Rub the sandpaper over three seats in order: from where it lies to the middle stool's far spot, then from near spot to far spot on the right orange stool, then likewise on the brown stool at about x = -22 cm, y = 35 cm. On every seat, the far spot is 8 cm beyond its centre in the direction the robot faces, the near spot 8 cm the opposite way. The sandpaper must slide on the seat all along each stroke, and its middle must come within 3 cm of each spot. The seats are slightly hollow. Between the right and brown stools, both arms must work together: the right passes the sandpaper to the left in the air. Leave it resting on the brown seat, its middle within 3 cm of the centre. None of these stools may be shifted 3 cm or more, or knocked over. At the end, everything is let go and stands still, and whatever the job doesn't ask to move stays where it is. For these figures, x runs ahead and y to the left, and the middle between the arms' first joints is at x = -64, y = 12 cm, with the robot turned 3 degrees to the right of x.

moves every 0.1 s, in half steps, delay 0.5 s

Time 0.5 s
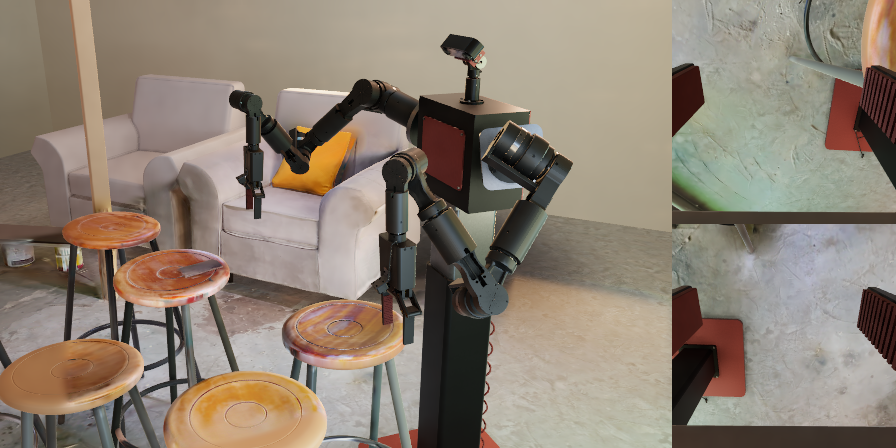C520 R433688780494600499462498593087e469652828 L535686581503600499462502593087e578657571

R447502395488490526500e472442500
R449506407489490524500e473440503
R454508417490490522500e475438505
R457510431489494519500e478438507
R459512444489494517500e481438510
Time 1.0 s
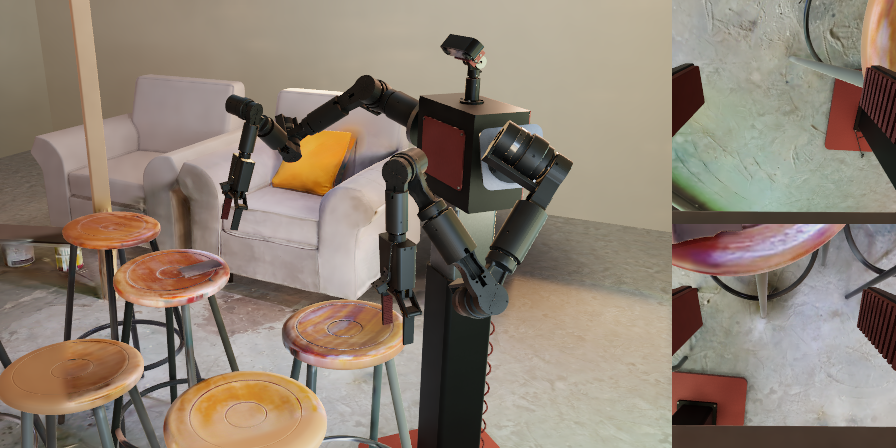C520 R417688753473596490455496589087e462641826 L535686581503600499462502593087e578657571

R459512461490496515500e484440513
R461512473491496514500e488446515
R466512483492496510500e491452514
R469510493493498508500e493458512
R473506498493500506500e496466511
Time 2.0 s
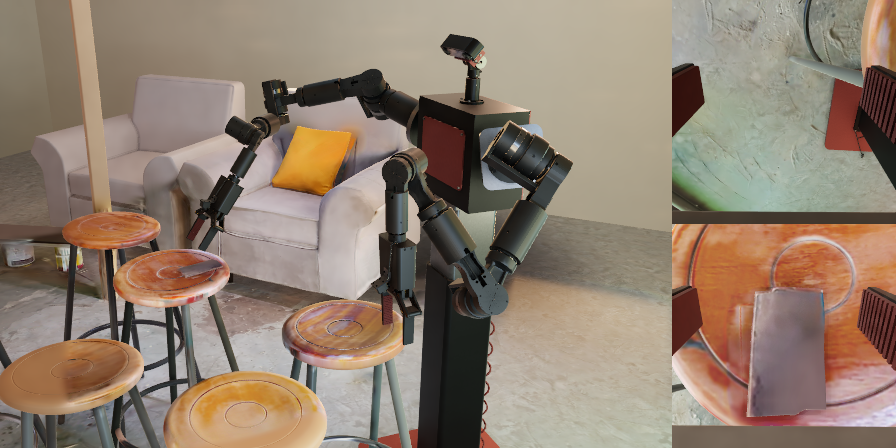C520 R397692723449580469448500585087e453613830 L535686581503600499462502593087e578657571

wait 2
R488512493499498502475
R475520487499498502475
R460528477501496503482
R448538468501494503500
R458544474500496500505
R472546483
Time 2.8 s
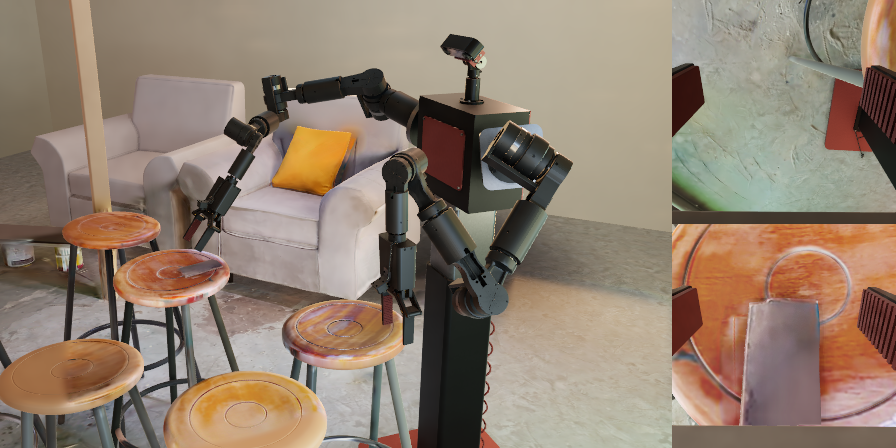C520 R394692722448579467448501585084e452610830 L535686581503600499462502593087e578657571

R488538493
R497532497
R501518498
R502508501
hold
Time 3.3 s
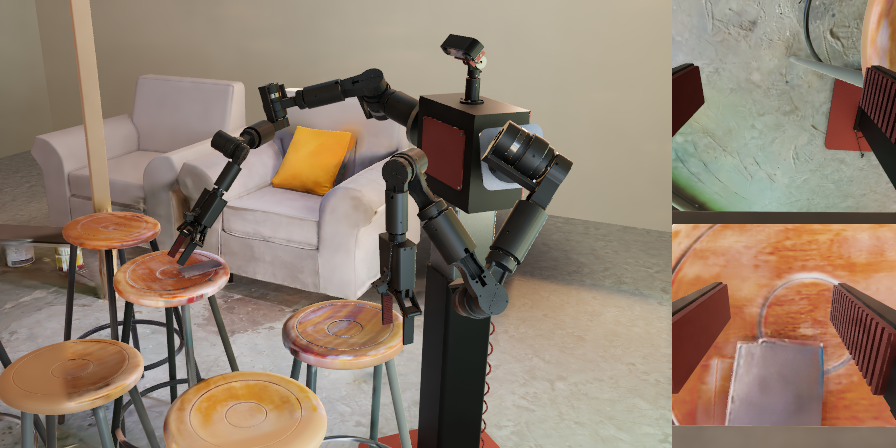C520 R384700717448578466444499583061e453616824 L535686581503600499462502593087e578657571

hold
hold
hold
R501506503502500501461
R500512504502502501461
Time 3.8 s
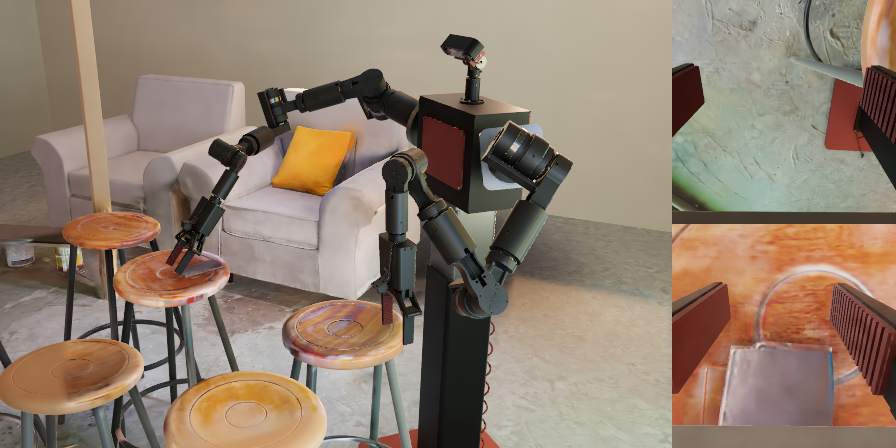C520 R383705716448578466444500583061e454619822 L535686581503600499462502593087e578657571

R500514504502504501472
R502516505502502501492
R513512511502502501507
R523508517
R527502520500504500500
R523500525502508501500
R521498525504508501500
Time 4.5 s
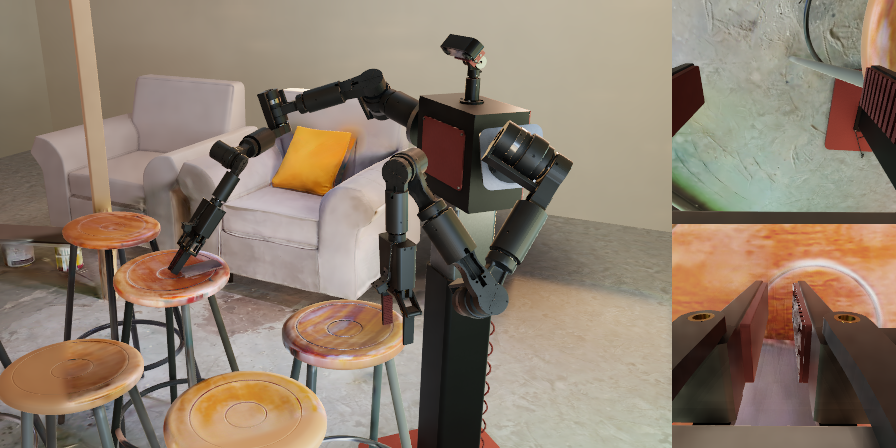C520 R383707716447578467445498584017e454620822 L535686581503600499462502593087e578657571

R523500524502508501500
R521500523502508501500
R520498520502506501500
R505480508
R492462499
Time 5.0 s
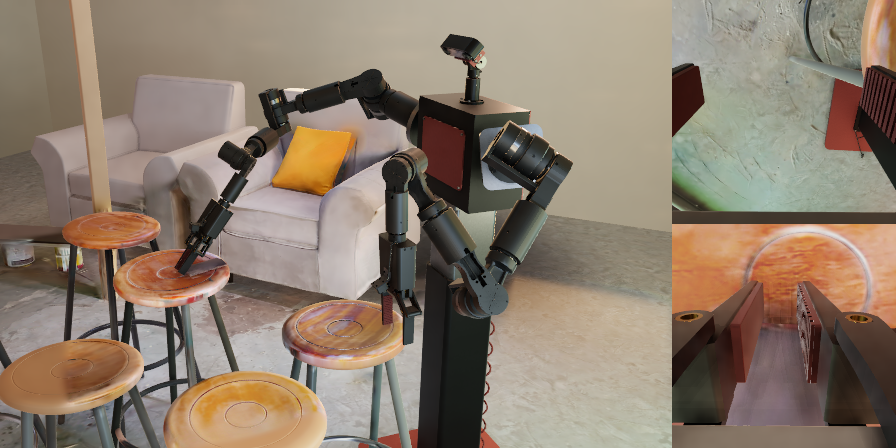C520 R387708721445578471450497587021e454620825 L535686581503600499462502593087e578657571

R491448497499500504500
R492442497497500509500
R511460504490500522540
R529482513484500530540
R549496524483498541540
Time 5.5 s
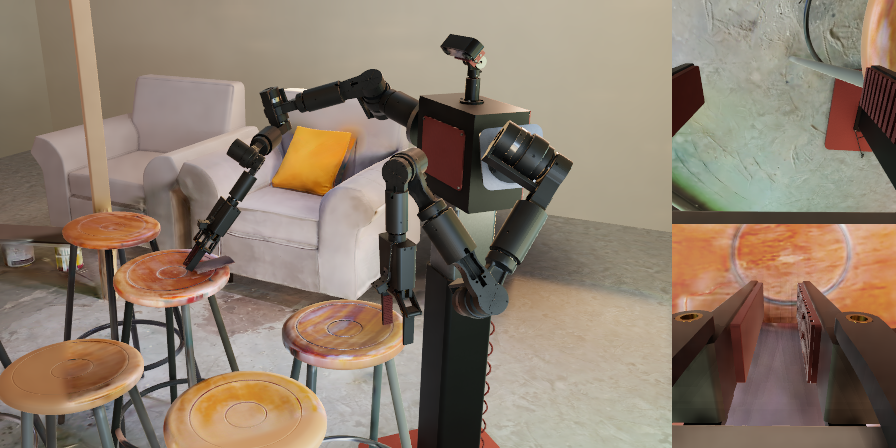C520 R392707726443579475455496589021e454619827 L535686581503600499462502593087e578657571

R558500528480500548534
R567502527481498553522
R570502524481498553512
R564504524483498545500e552594504
R554504522485498539500e548578497
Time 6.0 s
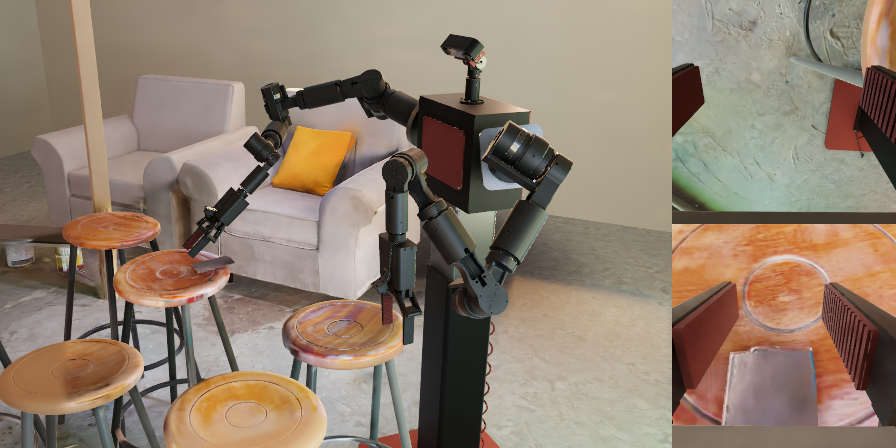C520 R393695727430564469458498591058e455619832 L535686581503600499462502593087e578657571

R541516515490500526500
R533530510494500515500
R521532508498500506500
R515532506
R508518503
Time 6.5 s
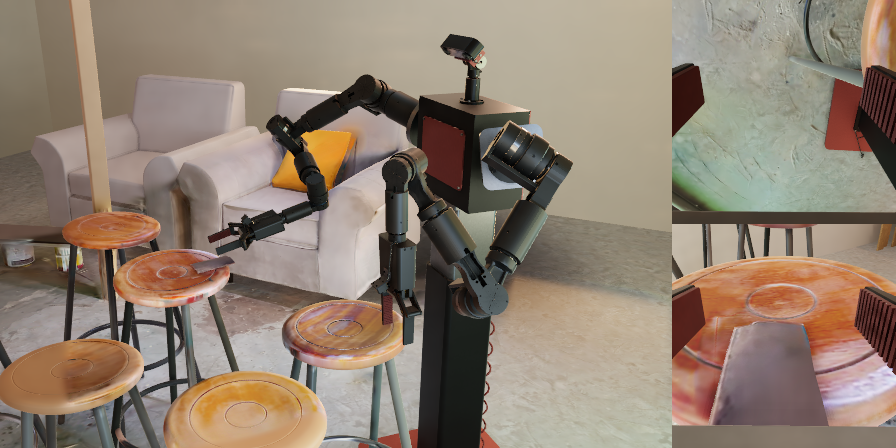C520 R408695734410521461460496591085e466641838 L535686581503600499462502593087e578657571

R502506501
hold
hold
hold
R508506501500494500500
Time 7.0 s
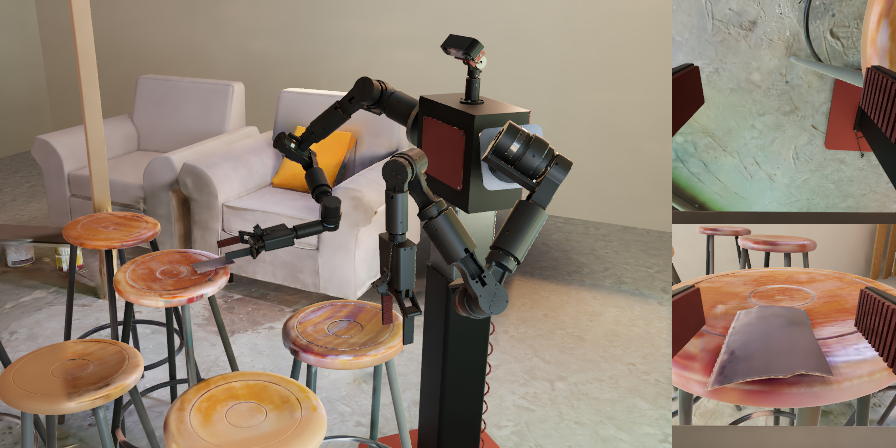C520 R413700736409510461460496592085e472650837 L535686581503600499462502593087e578657571

R517512500500488500500
R518520504500490500500
R513524505
R509524505
R509524503
R506514502
R502504501
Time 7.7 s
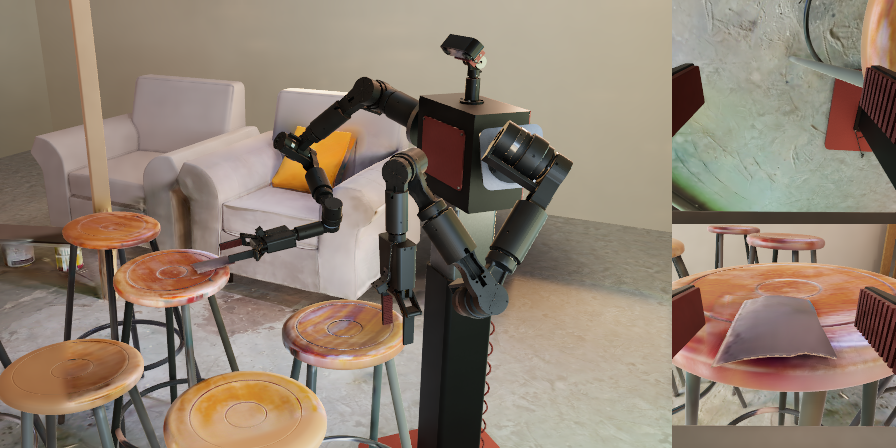C520 R415702736410510457456496590085e473650838 L535686581503600499462502593087e578657571

hold
hold
R500500500500498500460
R500500500500498500460
R500500500500500500460
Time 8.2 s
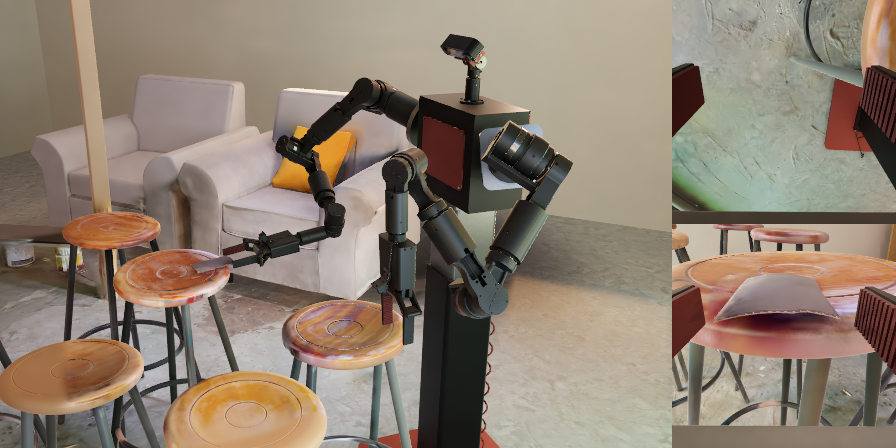C520 R417706737411510456455496589085e475652839 L535686581503600499462502593087e578657571

R500500500500500500460
R500500500500500500460
R500500500500500500460
hold
hold
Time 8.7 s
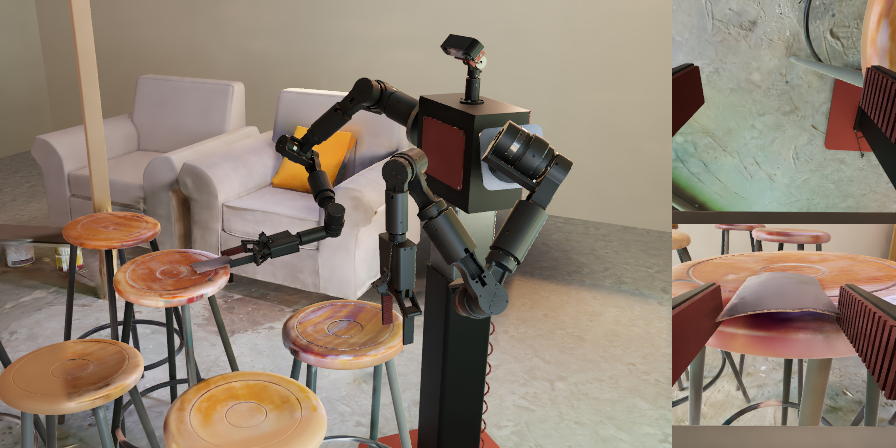C520 R417707737411510455454496589068e474651839 L535686581503600499462502593087e578657571

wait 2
R498490499502500494490
R496482499503500491490
R496482499504500489490
R496488499504500489490
R492490497504502489490
R491492495504502489490
R490492492504500489490e473464488
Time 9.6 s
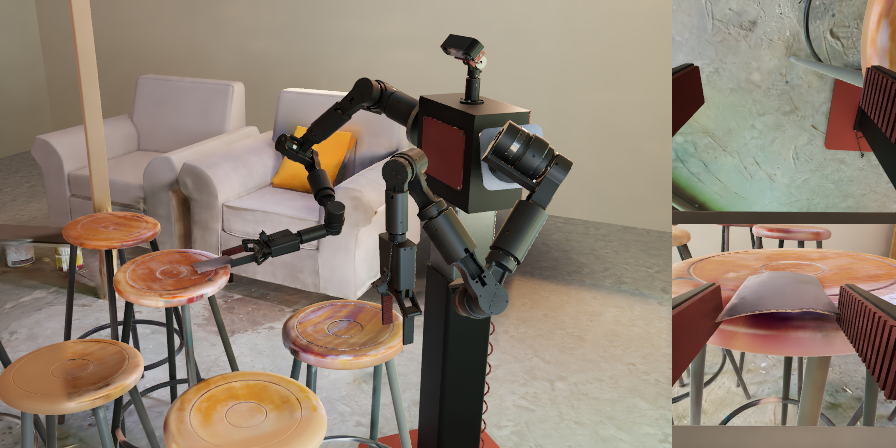C520 R417706737412513455454496589068e474650840 L535686581503600499462502593087e578657571

R486494491505500491490e471462485
R478496485505500491490
R472498483503502491490
R468502482503502492490
R465502479
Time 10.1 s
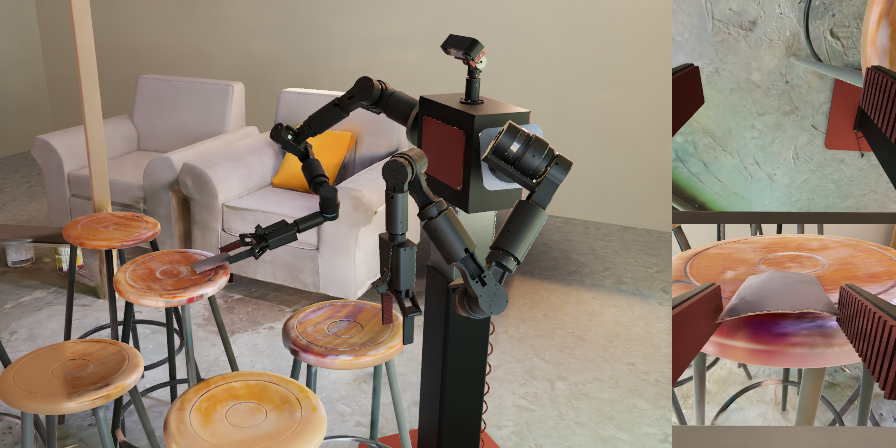C520 R416704736413524457455497589068e468643840 L535686581503600499462502593087e578657571

R460502481503502499490
R461504484e487486476
R462504482e489488477
R460500481499502502490
R461502485
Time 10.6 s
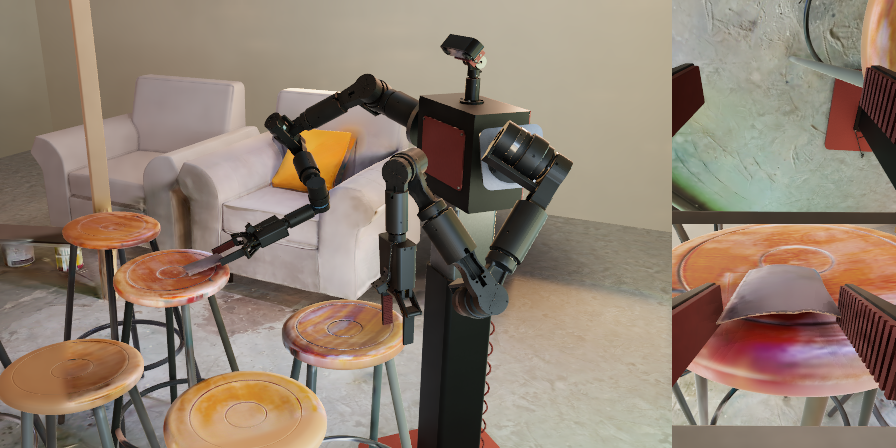C520 R410704732415532458455497589068e463637837 L535686581503600499462502593087e578657571

R463502484
R461502485499502502490
R461502485
R461502485499502502490
R461500484
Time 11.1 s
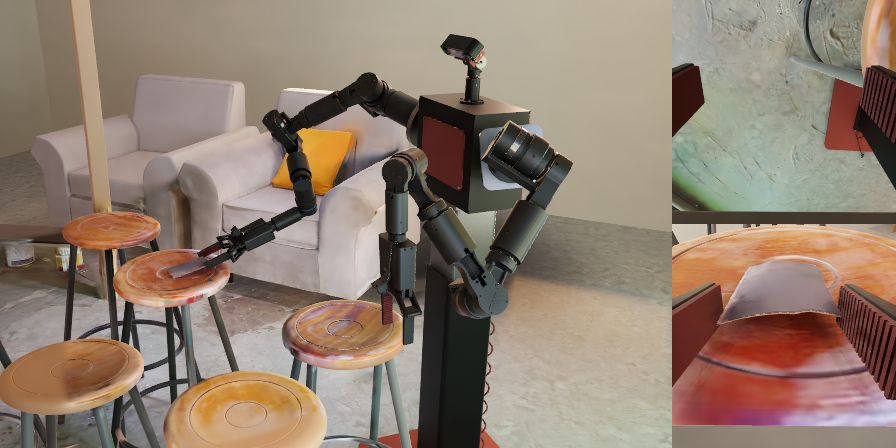C520 R400705728414532460456496590068e461635832 L535686581503600499462502593087e578657571

R461500484499502502490
R461500485
R461500484
R461500484501502503490
R461500485
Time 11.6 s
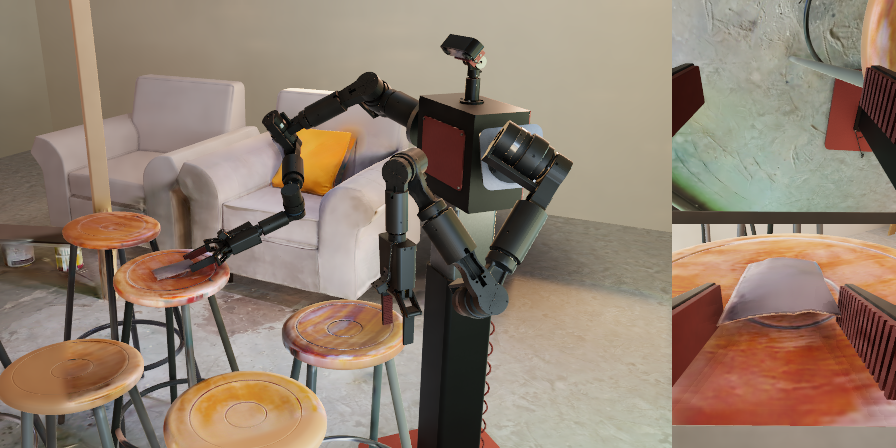C520 R390705724413531461458496591068e461635828 L535686581503600499462502593087e578657571

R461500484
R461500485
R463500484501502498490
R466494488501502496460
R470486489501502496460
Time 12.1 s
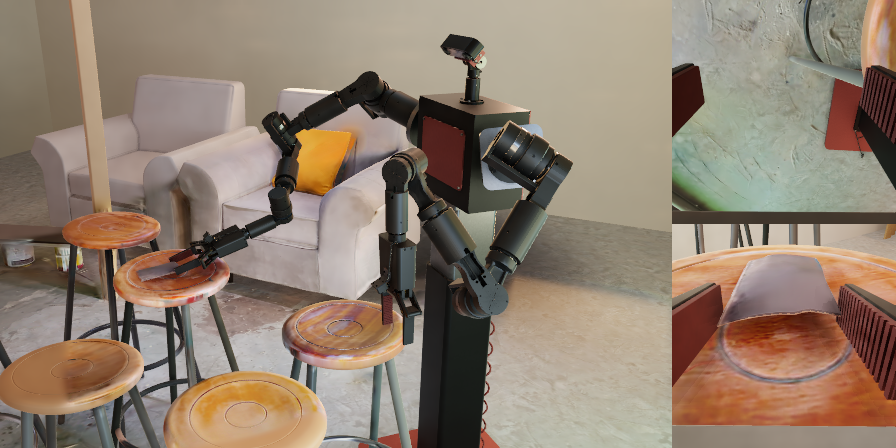C520 R380706720412530462459496591068e461636824 L535686581503600499462502593087e578657571

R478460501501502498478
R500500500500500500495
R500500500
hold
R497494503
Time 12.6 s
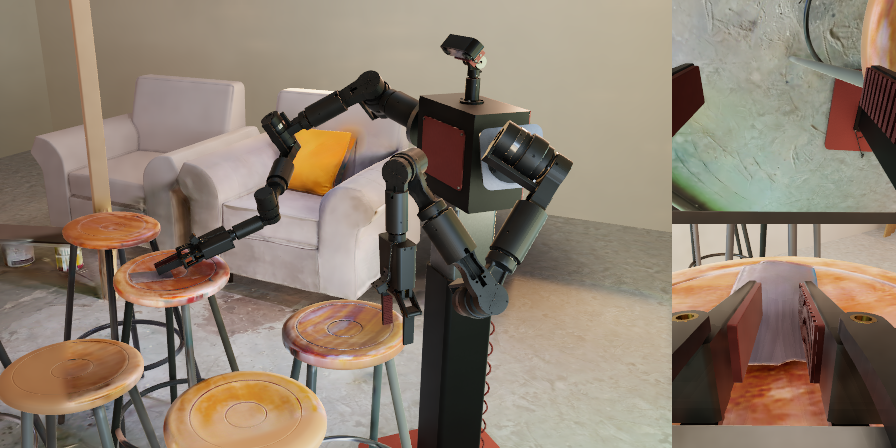C520 R371705717413531463460495591014e460635819 L535686581503600499462502593087e578657571

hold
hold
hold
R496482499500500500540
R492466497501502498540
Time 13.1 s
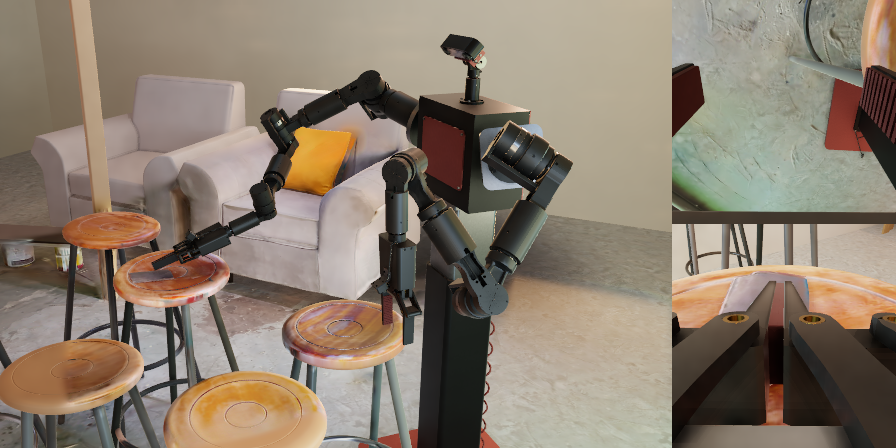C520 R369703717413532464460495592000e459633819 L535686581503600499462502593087e578657571

R488462493503502492540
R485466490504502484540
R478474485506502472540
R475482480507504464534
R475484480505506463517
R475484480505506463505
R484490486504504472500
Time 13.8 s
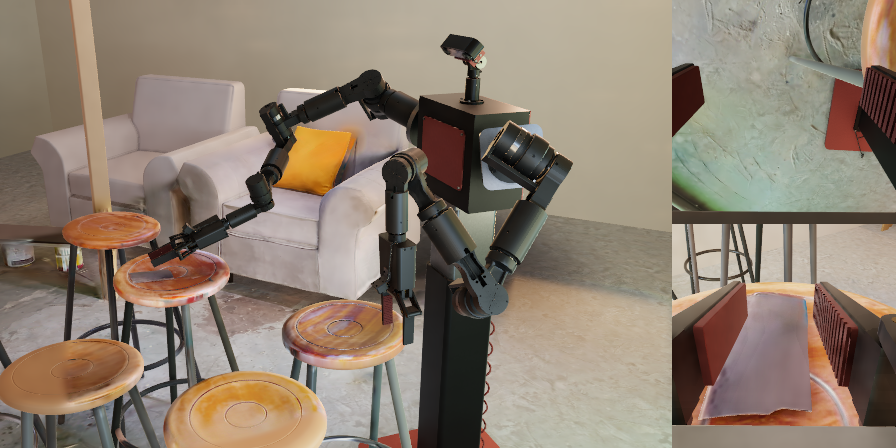C520 R367698716414536465460494592046e457628818 L535686581503600499462502593087e578657571

R490490488501504481500
R493494495499504491500
R497498497
hold
hold
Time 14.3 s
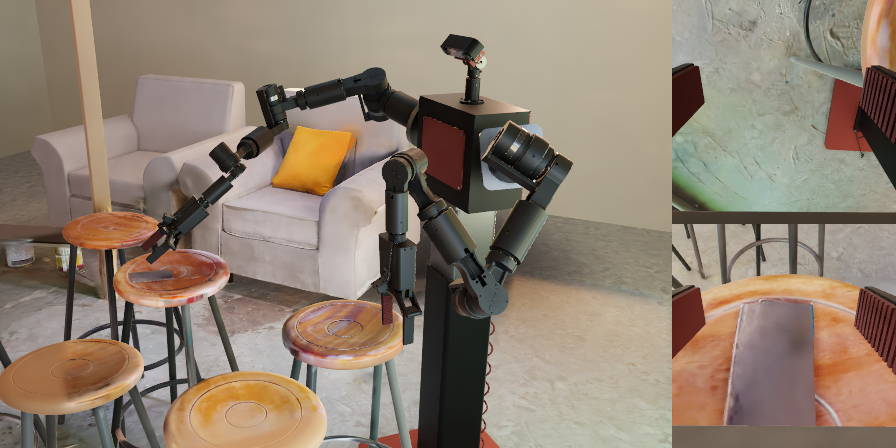C520 R362694712428563471461497592085e453614812 L535686581503600499462502593087e578657571

hold
hold
R486506497501498503477
R471510491501496503477
R454516485502496505484
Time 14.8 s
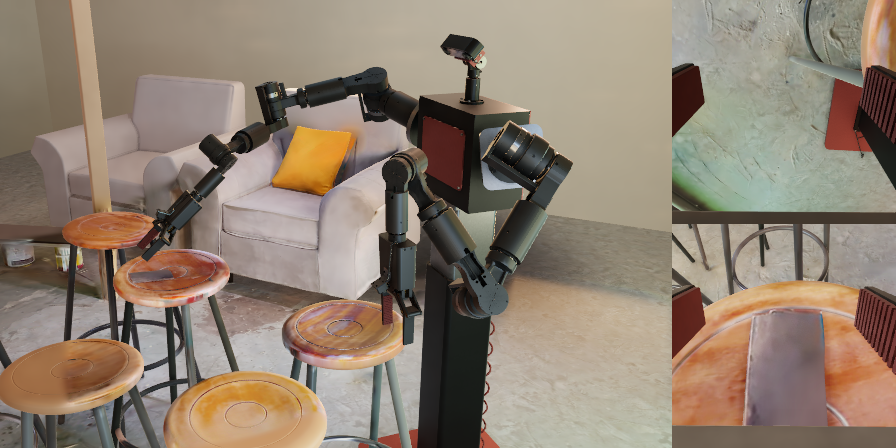C520 R361692710431567472462500592085e453612808 L535686581503600499462502593087e578657571

R443522481502494507500
R456530481502496505505
R469536491501500503500
R488534493
R499528497
R503516499
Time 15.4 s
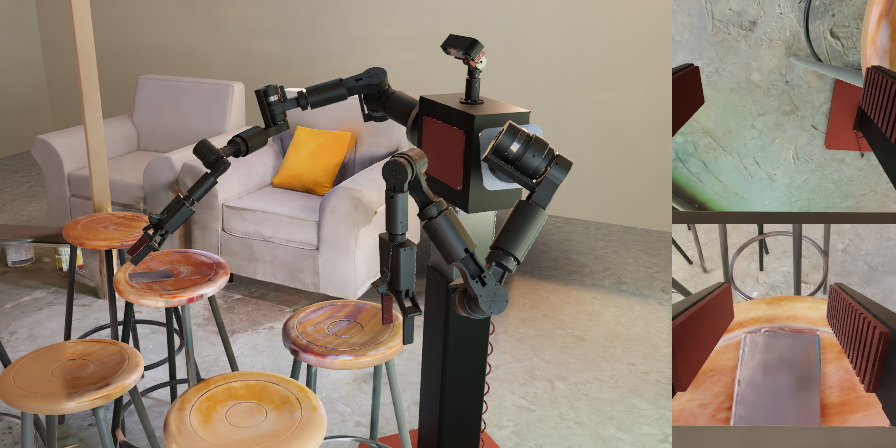C520 R354695708430565471459497591059e454614804 L535686581503600499462502593087e578657571

R502506501
hold
hold
hold
hold
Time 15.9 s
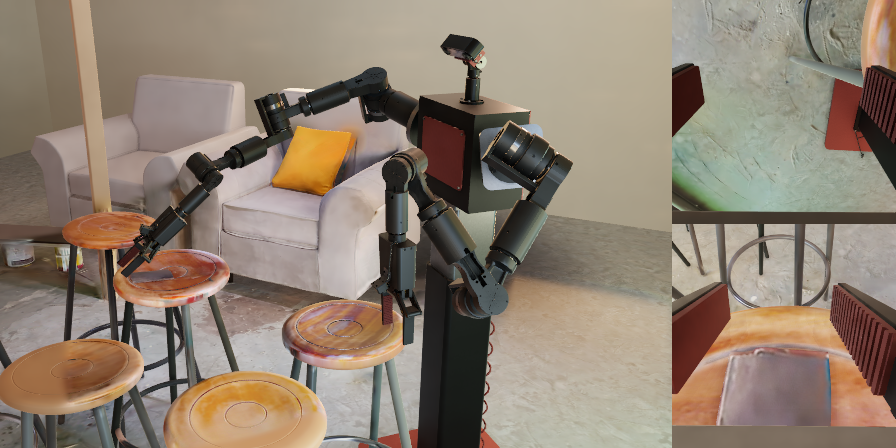C520 R349702706429564470458496591061e458619795 L535686581503600499462502593087e578657571

R499506497500496500461
R499512497500494500461
R501514498499496497472
R501512498499496497492
R512510507499500497507
R525508513
R526506516503502497500
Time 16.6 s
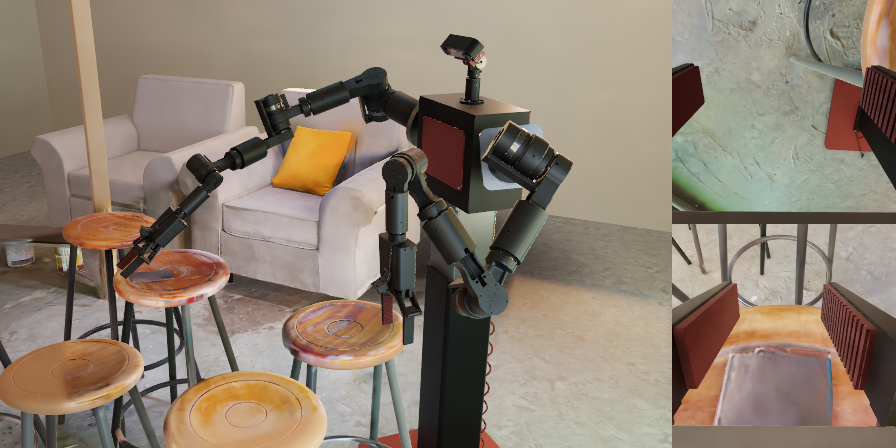C520 R348703705430564469456495590041e458619796 L535686581503600499462502593087e578657571

R523504519505502493500
R523506519503504491500
R521506518503506491500
R523506517505506491500
R523506517506506489500
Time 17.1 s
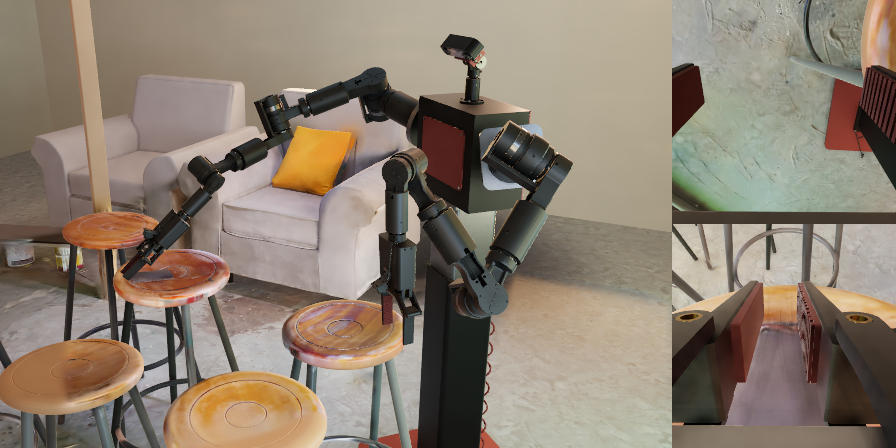C520 R352706706432565468456498590021e457620799 L535686581503600499462502593087e578657571

R525506518506504489500
R527504514506504489500
R528506517506502489500
R529504513503502491500
R533504514503502492500
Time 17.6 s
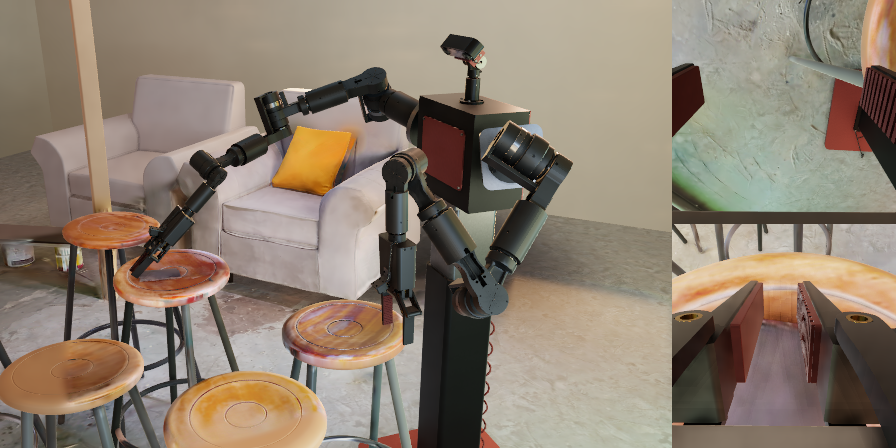C520 R357706711435571473459498591021e456618802 L535686581503600499462502593087e578657571

R536506513
R538504514
R537504516
R534504517
R535504515
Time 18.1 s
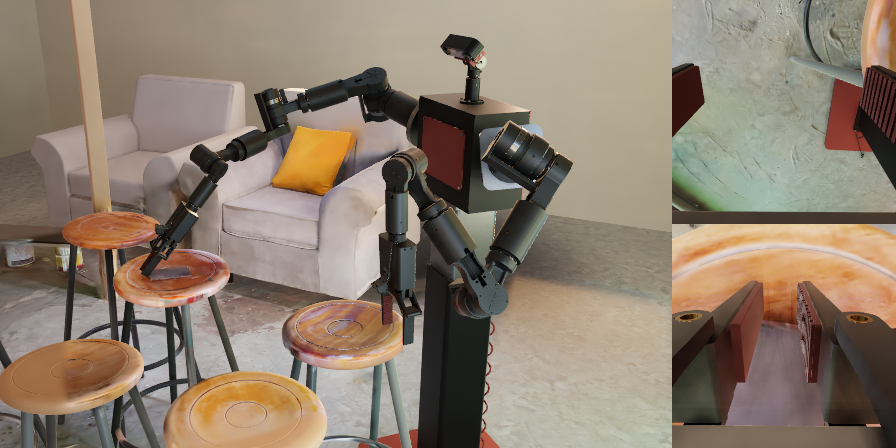C520 R363707714441577478462497592021e455616803 L535686581503600499462502593087e578657571

R535504515
R537504516
R539504516
R537504516
R537504516
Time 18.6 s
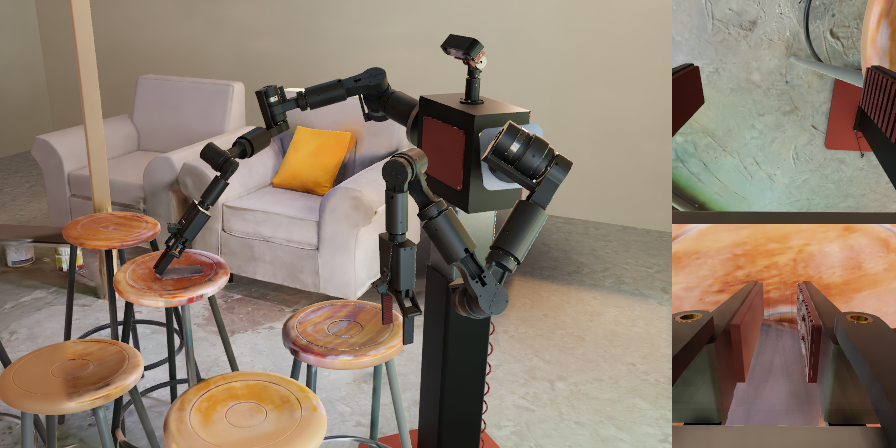C520 R372707717441578478462498593021e453615810 L535686581503600499462502593087e578657571

R539504516
R539504516
R537504516
R533502514
R533500514
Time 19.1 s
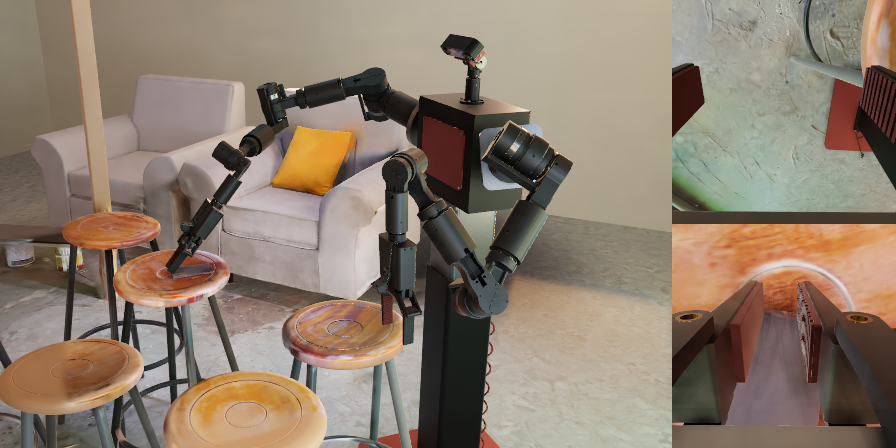C520 R381707720441577478462498593021e453613815 L535686581503600499462502593087e578657571

R514482507
R497466501
R492452497499500504500
R492442499497500509500
R511458504492500523540
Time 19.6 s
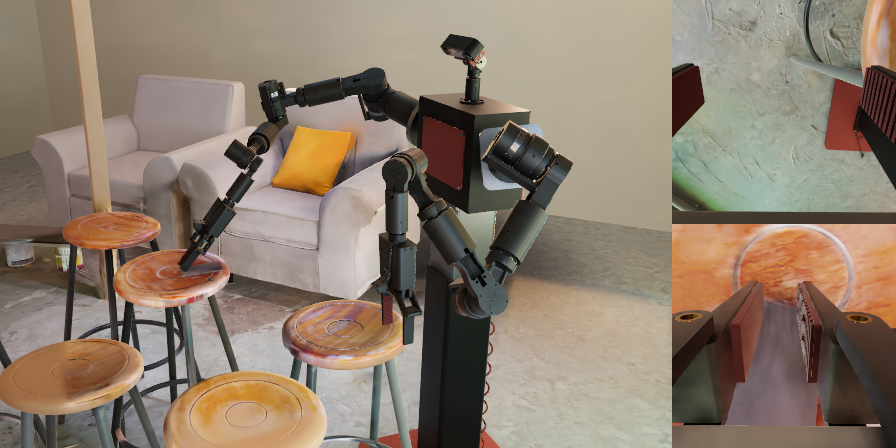C520 R389706723441577478462498593021e452612820 L535686581503600499462502593087e578657571

R528482510486500531540
R548494515487498542540
R563500521484500549534
R570500519484498554522
R570500519484498554512
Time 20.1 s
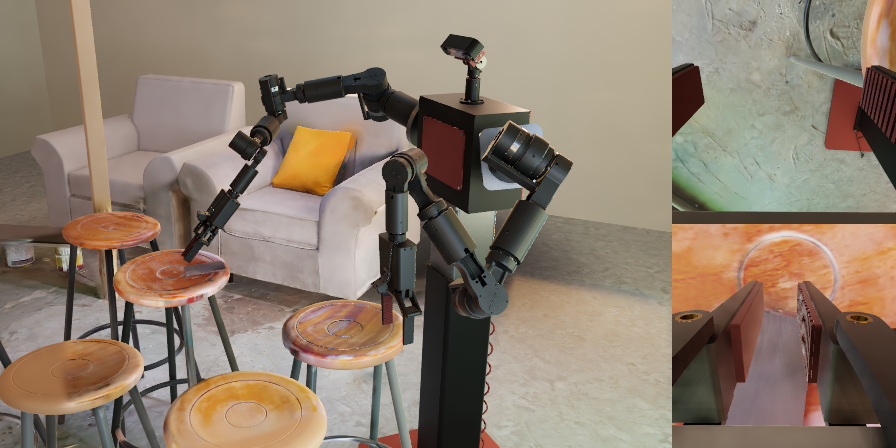C520 R391698724438575477463497593026e452610822 L535686581503600499462502593087e578657571

R565502515485498546500
R555500514487498540500e542584473
R540516513492500527500e534564476
R532528505496500516500
R521530506497500508500
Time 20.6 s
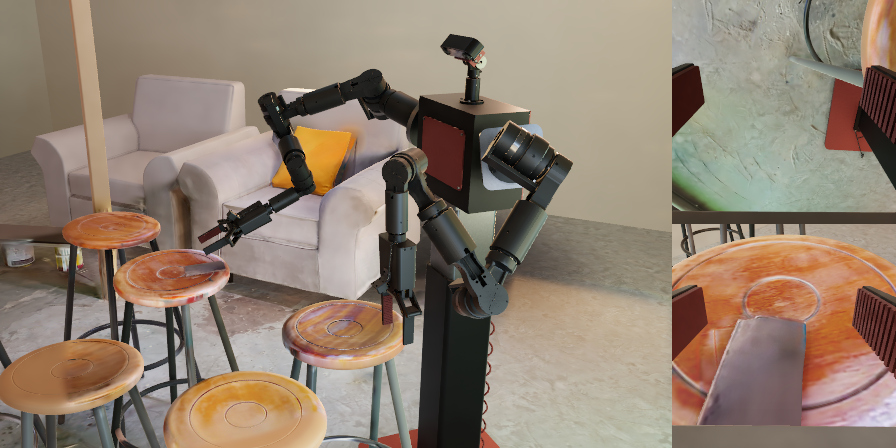C520 R402694729412537470467497594084e456624824 L535686581503600499462502593087e578657571

R516530504
R508520503
R502506501
hold
hold
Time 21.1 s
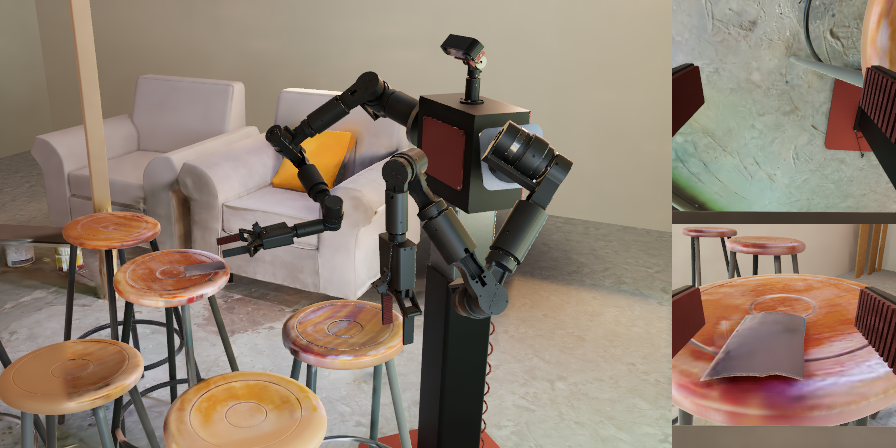C520 R413697732406510467467497594085e465642820 L535686581503600499462502593087e578657571

R491492495503500492500
R480486490506502485500
R461474485509504476500
R446462478511504466500
R433472473512504457477
R428488471514504452477
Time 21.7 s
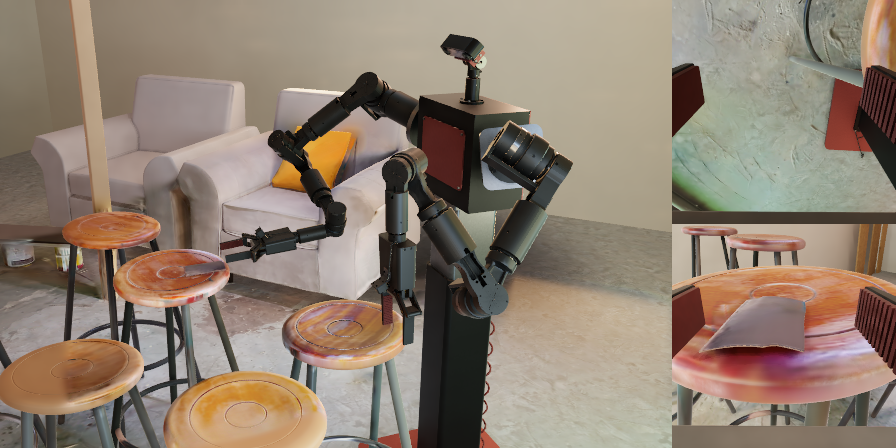C520 R414701733406511468467496594085e466643819 L535686581503600499462502593087e578657571

R424498474514506450483
R425504472513508447500
R437508475510508455505
R447506476508508460500
R463518484506506472500
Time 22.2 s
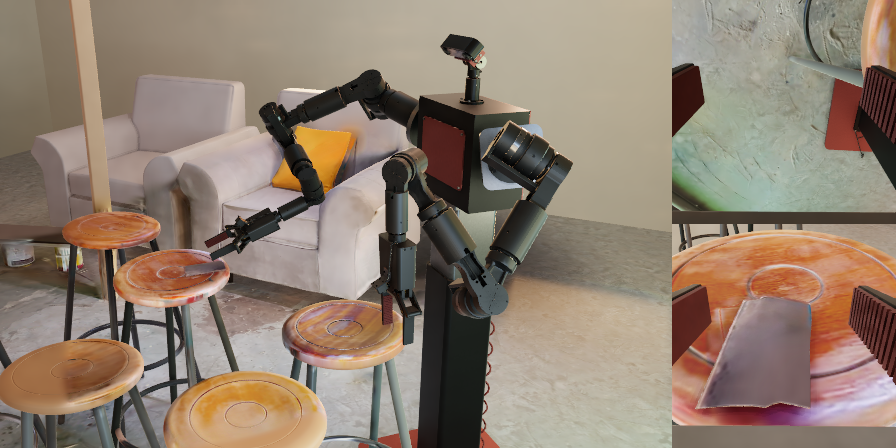C520 R403698728414542472467494594070e457626821 L535686581503600499462502593087e578657571

R478528490500506483500
R491532495500502494500
R499532497
R502520501
R502506501
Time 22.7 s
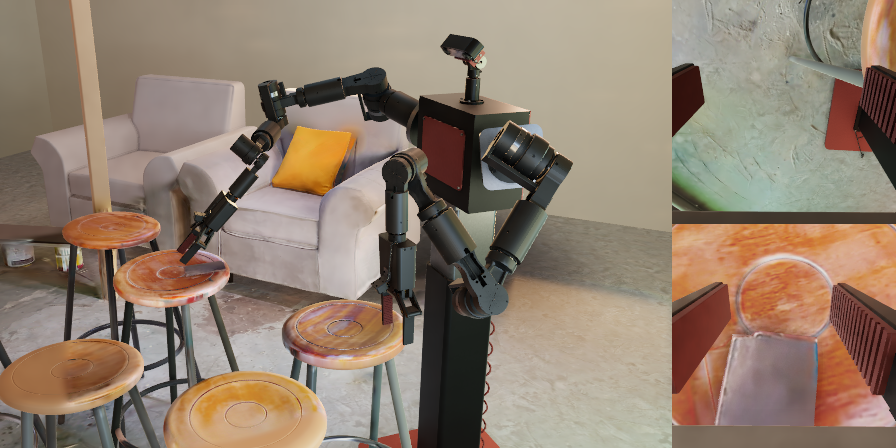C520 R386699722436575484469495595061e452612815 L535686581503600499462502593087e578657571

hold
hold
R499506502500500500462
R499512504500500500462
R497512503498500499472
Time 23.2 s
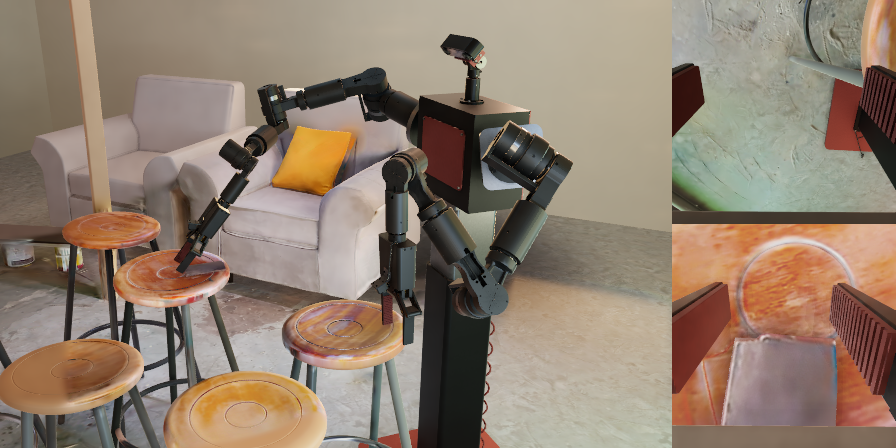C520 R386705721440579484470496595061e453614812 L535686581503600499462502593087e578657571

R496512505498500499493
R508508507500500500507
R521504508
R527502508
R526500510500502500500
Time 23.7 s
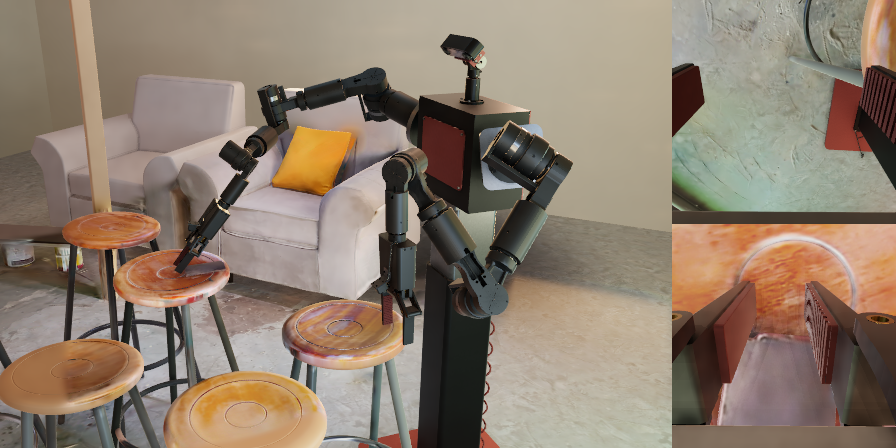C520 R385707721440579484470497595023e453615812 L535686581503600499462502593087e578657571

R522498510
R521498508503502499500
R508480503
R494462500
R491450497498500506500
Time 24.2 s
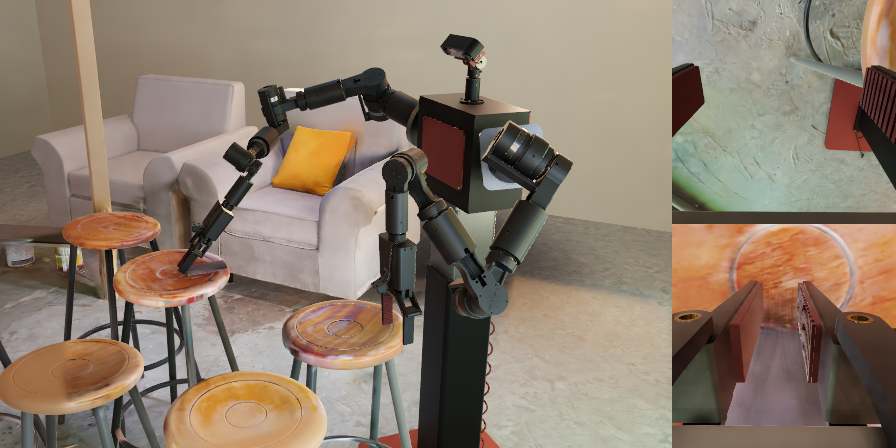C520 R388708723440578484471497596021e453615814 L535686581503600499462502593087e578657571

R490442498497500509500
R512460502494500521540
R530478507490502533540
R550492510490498545540
R561496514489498553534
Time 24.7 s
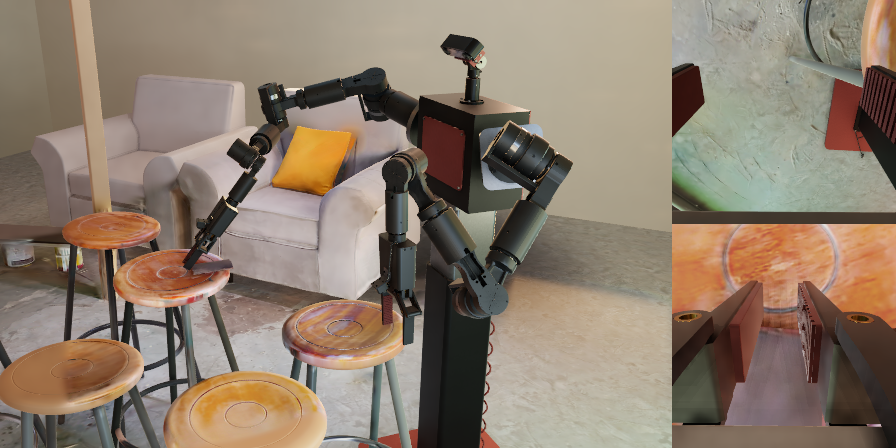C520 R391704725440579486472496596021e453614815 L535686581503600499462502593087e578657571

R566498512490498556522
R571500509491498554512
R566502507491498548500
R559502507493498542500
R544516508496500528500
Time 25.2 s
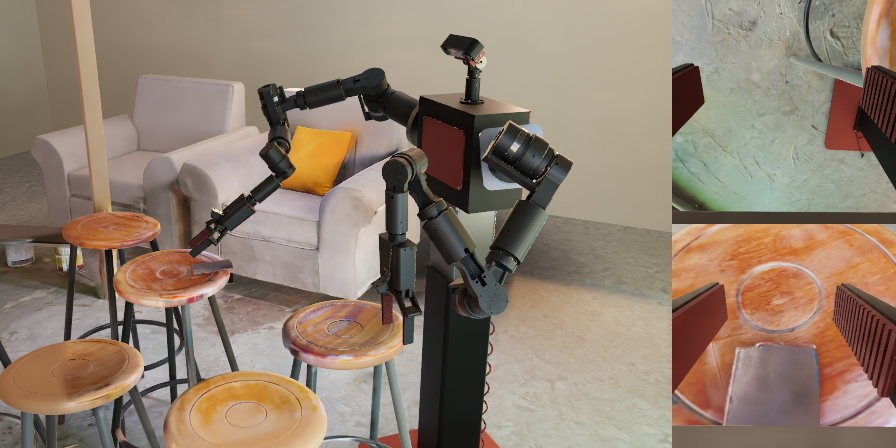C520 R396695726419556482477498597069e454617817 L535686581503600499462502593087e578657571

R533528504497500514500
R522532504500500506500
R513532505
R508518501
R503504499
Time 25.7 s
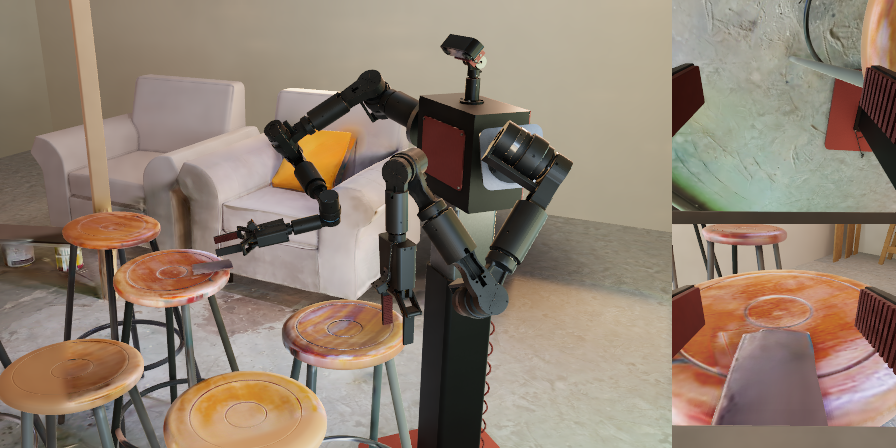C520 R411695729404515478478496597085e464639809 L535686581503600499462502593087e578657571

hold
hold
hold
R511510500
R519522501
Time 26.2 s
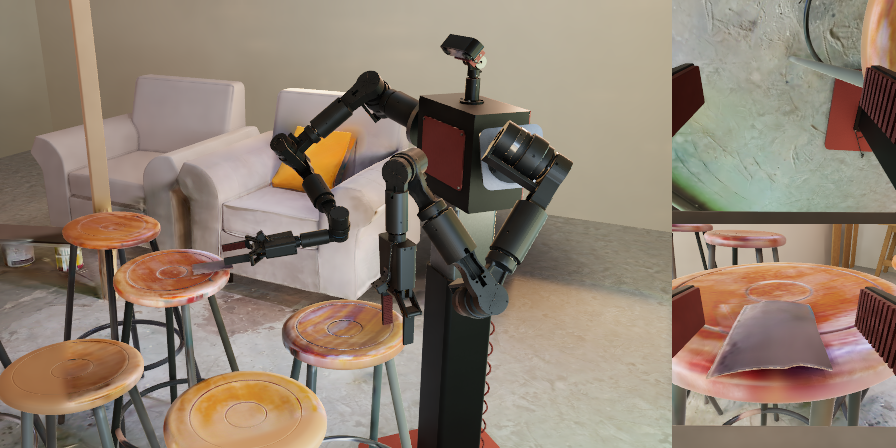C520 R415700730403511479478496598085e469646807 L535686581503600499462502593087e578657571

R517526500
R512526502
R510522502
R508520501
R504512500
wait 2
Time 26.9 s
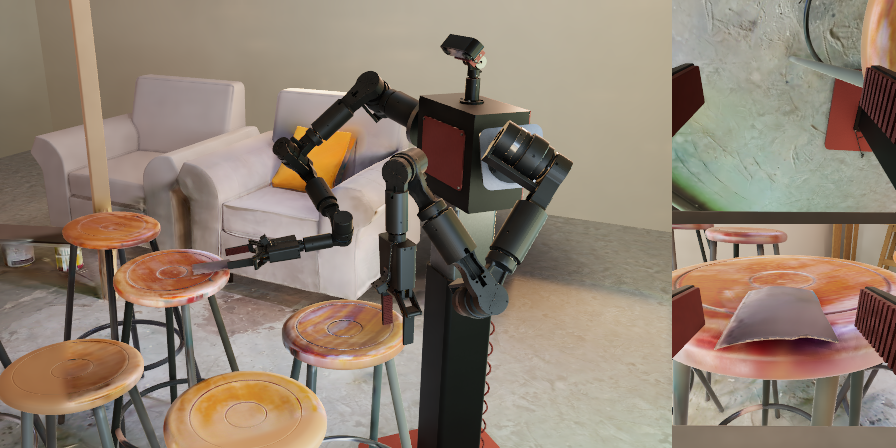C520 R417704730403511479478496598085e471649806 L535686581503600499462502593087e578657571

hold
R502500501
R502502501
R502502501499500502460
R502502501499500502460
